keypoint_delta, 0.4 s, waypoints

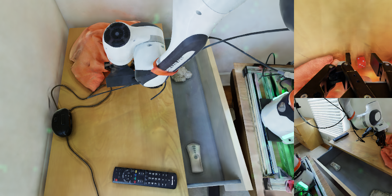R -105 677 481, -8 94 34, -99 -4 -12, 36. Camera 695, 0 89 45, 100 0 0

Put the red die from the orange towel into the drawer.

R496503512502500499493499498
